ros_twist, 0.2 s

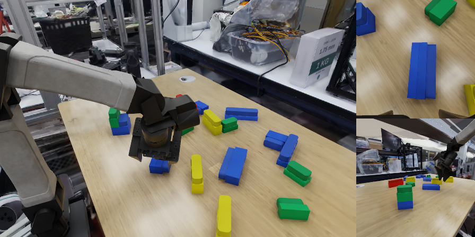R 279 38 75, 16 57 -81, 86 -49 -17, 74. Camera 161 -406 514, 34 76 -55, 90 -43 -5

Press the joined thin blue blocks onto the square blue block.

twist: {linear: {x: 0.005, y: 0.000, z: -0.032}, angular: {x: 0.12, y: 0.00, z: -0.13}}
gripper: {position: 0.074}
